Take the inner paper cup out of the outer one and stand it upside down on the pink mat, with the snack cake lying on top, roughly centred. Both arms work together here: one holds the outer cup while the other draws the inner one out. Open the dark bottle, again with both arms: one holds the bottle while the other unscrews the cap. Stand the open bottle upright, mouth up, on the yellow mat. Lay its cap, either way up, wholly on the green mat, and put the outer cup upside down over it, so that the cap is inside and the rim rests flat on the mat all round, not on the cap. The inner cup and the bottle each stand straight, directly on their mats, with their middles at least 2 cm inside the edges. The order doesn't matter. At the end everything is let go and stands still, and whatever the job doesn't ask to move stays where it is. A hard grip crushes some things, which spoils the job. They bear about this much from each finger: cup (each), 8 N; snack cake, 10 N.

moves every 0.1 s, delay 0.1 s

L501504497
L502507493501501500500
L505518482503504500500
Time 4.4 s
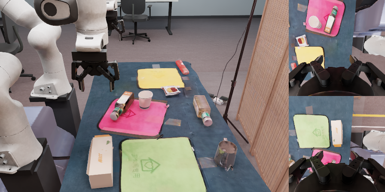C531 R465590406496600500400496494085e350502399 L461587530502600499400502494085e342503525

L507530472505506500500
L510547457508509500500
L513560446509510501500
L514569438511511501500
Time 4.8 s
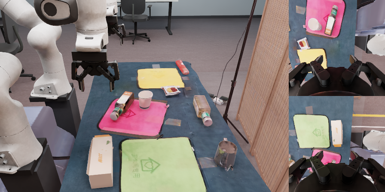C531 R465590406496600500400496494085e350502399 L463593523504600504400504501085e345501524

L515574436511512502500
L516573438512512502500
L517571441512512502500
L518569441511512502500
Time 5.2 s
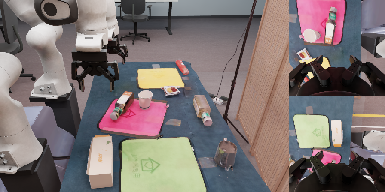C531 R465590406496600500400496494085e350502399 L467611505507599515401505514085e360497522

L520568439510512502500
L520560445509510502500
L519555451507508503500
L516542464504505503500
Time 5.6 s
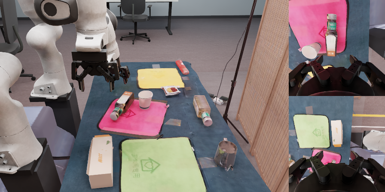C531 R465590406496600500400496494085e350502399 L471630487511595528404503529085e385495517

L514531475502503502500
L511519487
L508510495
L505505499
